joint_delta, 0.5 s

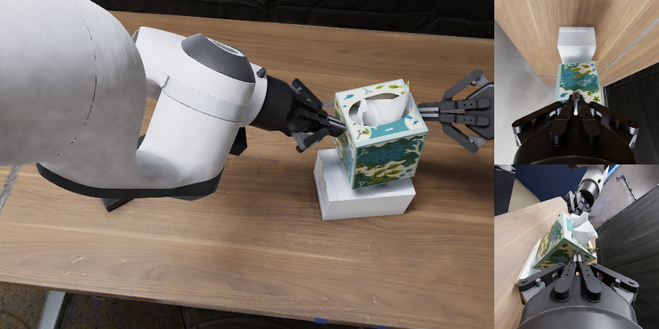R joints -11 17 -12 -119 71 100 129, 572 -254 235, 24 88 -41, 71 13 70, 1. L joints -17 12 -7 -125 -88 137 -99, 534 -107 227, 16 -83 -54, 98 19 1, 1. Camera 88 -16 796, 54 5 -84, 10 -100 0

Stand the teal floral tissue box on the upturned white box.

R484525501522481464514499 L496510499516500500492499
